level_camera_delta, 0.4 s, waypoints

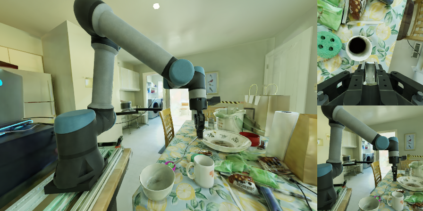R 174 169 421, -3 97 -23, -21 -23 -95, 15. Camera 388, 0 9 100, 100 3 0

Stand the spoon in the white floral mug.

R554444458505564464485
